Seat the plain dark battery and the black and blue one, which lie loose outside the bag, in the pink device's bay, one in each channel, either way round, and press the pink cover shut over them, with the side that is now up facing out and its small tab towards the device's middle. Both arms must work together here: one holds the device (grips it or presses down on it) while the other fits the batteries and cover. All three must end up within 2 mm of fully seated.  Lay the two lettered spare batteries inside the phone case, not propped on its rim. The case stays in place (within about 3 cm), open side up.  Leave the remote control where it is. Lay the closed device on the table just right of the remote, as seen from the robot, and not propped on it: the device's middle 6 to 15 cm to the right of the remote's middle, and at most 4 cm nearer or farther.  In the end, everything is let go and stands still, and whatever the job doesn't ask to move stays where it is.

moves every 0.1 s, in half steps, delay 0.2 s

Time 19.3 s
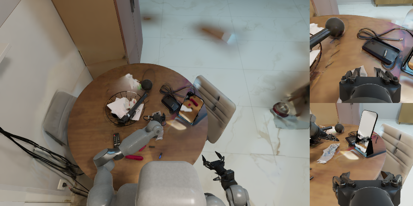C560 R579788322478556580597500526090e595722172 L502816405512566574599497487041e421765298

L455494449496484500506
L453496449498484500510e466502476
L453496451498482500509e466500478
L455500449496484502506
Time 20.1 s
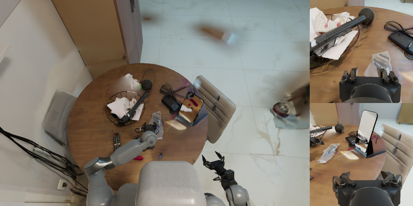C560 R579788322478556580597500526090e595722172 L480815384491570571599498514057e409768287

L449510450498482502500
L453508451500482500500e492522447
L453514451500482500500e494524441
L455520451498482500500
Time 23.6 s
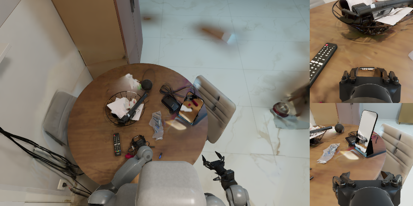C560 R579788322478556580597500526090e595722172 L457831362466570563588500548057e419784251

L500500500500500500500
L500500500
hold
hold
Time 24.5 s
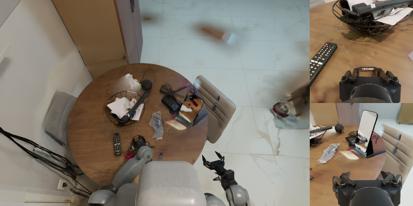C560 R579788322478556580597500526090e595722172 L457831363466570563588500548044e421784250

L500500500500500500490
L500500500
L505478507500506500490
L512456515500514498490
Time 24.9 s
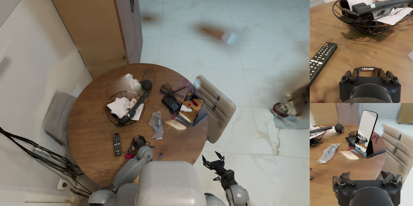C560 R579788322478556580597500526090e595722172 L457830362466570563588500547044e421784250

L522446539502518498490
L533450552502518498490
L538456554502518498490
L542466557502518498490
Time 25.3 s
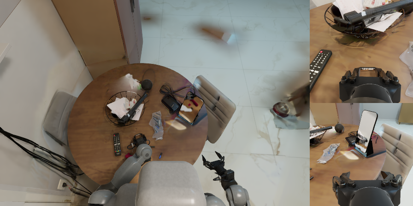C560 R579788322478556580597500526090e595722172 L463822369476571566594499535044e420784255

L542476559502518498490
L542480559502518500490e485480569
L542484559502518500490e476472576
L540484563504520500490
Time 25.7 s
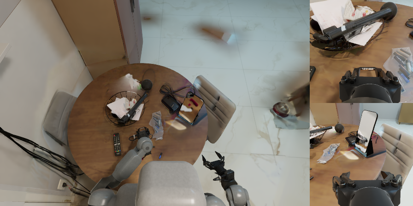C560 R579788322478556580597500526090e595722172 L471818379485571569597497524044e420782265

L540488561502520500490
L538492558502518502490
L542492559504518500490e486462571
L544494559504518500490e482456575
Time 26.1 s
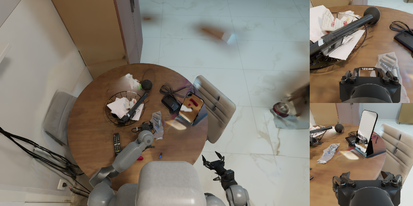C560 R579788322478556580597500526090e595722172 L480815391495570572599497510044e418777278

L535494564506518503490
L542498561504520500490
L542502557504518502490e504460561
L540502561504518502490e503454563
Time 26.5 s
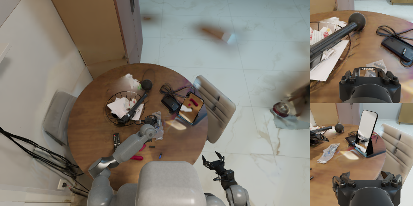C560 R579788322478556580597500526090e595722172 L490815403506568573600496495044e417769291

L540502561506520503490
L538504560506516503490
L542510557506518501490
L542510561506518501490e523456553
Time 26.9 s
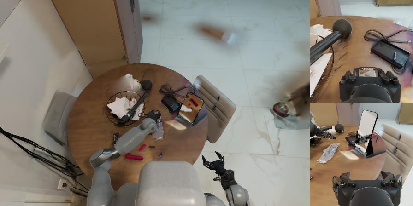C560 R579788322478556580597500526090e595722172 L499815414516565574598497482044e419762302

L534514560506516503490e527454553
L538514560508518503490
L534524554506516503490
L527524547504512502490
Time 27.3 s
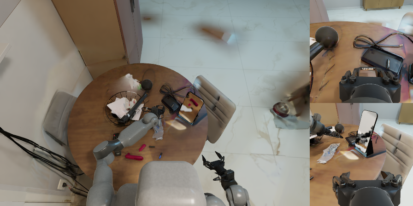C560 R579788322478556580597500526090e595722172 L508818426527562574595497468044e425755310

L518516536504510502490
L511520525504508502490
L510524519504508500490
L511522513504506500490
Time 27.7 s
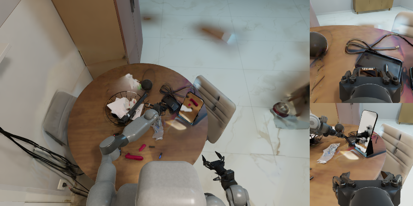C560 R579788322478556580597500526090e595722172 L514822434534559573591498459044e433752315

L505518513502504502490
L509514509502506502490
L509508509
L506508505502504500490
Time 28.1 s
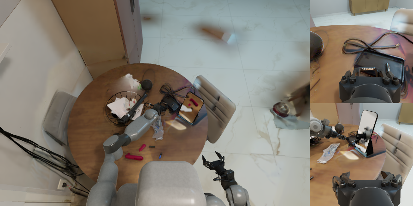C560 R579788322478556580597500526090e595722172 L515826436536558573590500456044e437751316

L510508505
L505510507
L510508505502504500490e515490508
L506502503502504500514e507490507
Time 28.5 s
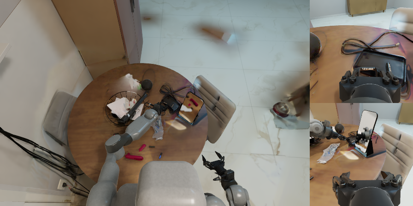C560 R579788322478556580597500526090e595722172 L516828437537558573589499455044e439751316

L502502500500502502512
L504498500500502500509
L504500500
L504498498
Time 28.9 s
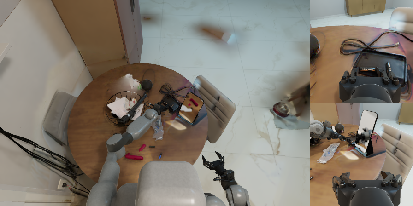C560 R579788322478556580597500526090e595722172 L516828438538557573589500454055e441750317

L506498499
L506498499
hold
hold
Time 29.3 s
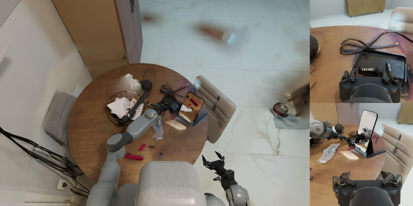C560 R579788322478556580597500526090e595722172 L516828438538557573588500453055e441750317

hold
hold
L495480489496500504500
L490460477493502505500
L486450462496504504500
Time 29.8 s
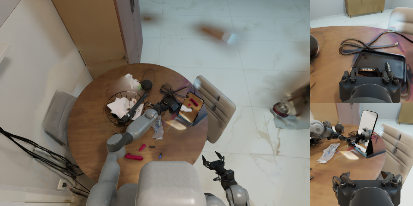C560 R579788322478556580597500526090e595722172 L515828436537559571589500454055e437749317

L484460444494504503500
L483468434492504503500
L485474432492506503495
L481478432491506505495
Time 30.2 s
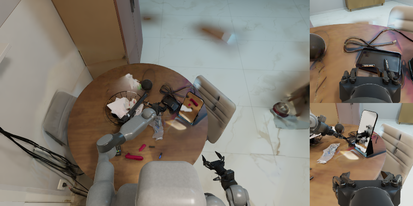C560 R579788322478556580597500526090e595722172 L509819426535565567588502452054e423748315

L477482431491504505500
L491488457
L489492455496504502495e462474498
L476494439491504505495e450466497
